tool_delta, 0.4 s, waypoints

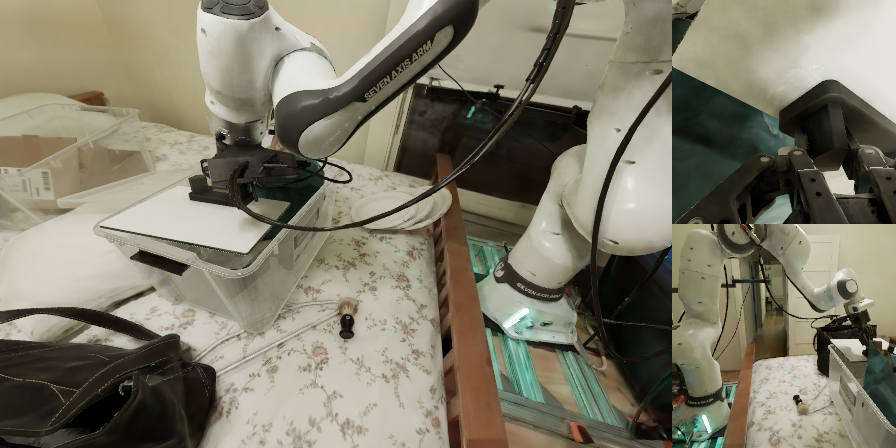R -189 309 477, -23 91 35, -89 -5 -46, 27. Camera 608, 5 64 77, 100 -8 0

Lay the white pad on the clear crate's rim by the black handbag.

R536489467493497475473
